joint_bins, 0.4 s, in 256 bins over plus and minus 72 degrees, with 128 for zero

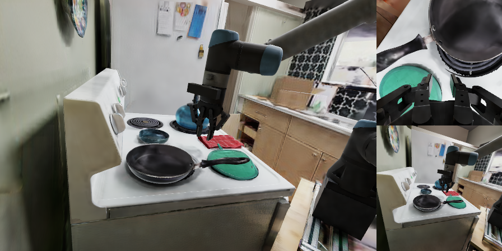R joints -156 -76 111 -126 -91 287, 429 331 118, 3 -1 -100, 99 13 3, 30. Camera 134 823 323, 57 -76 -31, -76 -63 14

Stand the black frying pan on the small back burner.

155 138 142 72 105 150 90
